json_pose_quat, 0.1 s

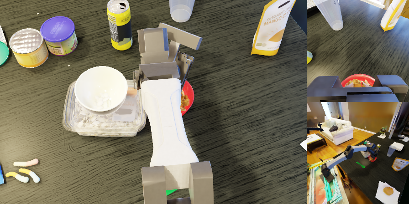R 597 -259 40, 43 -56 -71, -80 -61 -1, 24. Camera 147 -3 788, 49 -22 -84, -42 -91 0
{"arm": {"position": [0.597, -0.259, 0.040], "rotation": [0.167, 0.828, -0.411, 0.343], "gripper": 0.024}}

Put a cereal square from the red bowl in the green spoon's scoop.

{"arm": {"position": [0.596, -0.259, 0.032], "rotation": [0.162, 0.833, -0.413, 0.330]}}
